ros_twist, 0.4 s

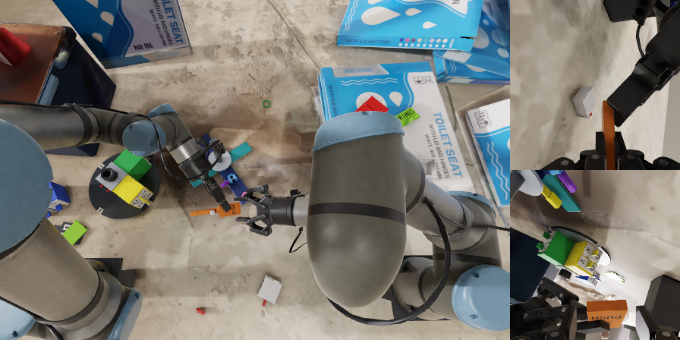R 211 44 209, 13 88 -47, -91 -8 -40, 54. L 218 81 211, -69 -55 -47, -38 -28 88, 10. Camera 75 7 945, 33 -1 -94, -1 -100 1

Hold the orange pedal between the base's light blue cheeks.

right_twist: {linear: {x: 0.002, y: 0.009, z: -0.005}, angular: {x: 0.00, y: 0.00, z: 0.00}}
right_gripper: {position: 0.054}
left_twist: {linear: {x: 0.000, y: 0.000, z: 0.000}, angular: {x: 0.00, y: 0.00, z: 0.00}}
left_gripper: {position: 0.000}
